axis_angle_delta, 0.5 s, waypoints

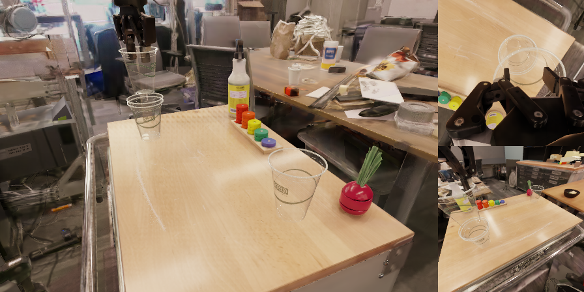R 593 294 221, 0 0 -100, -1 100 0, 54. Camera 207 -332 343, 65 61 -46, 68 -73 -2

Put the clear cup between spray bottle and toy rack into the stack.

position: 0.1 -0.1 -7.0; rotation: -0.13 0.99 -0.09 0.2; gripper: 5.5
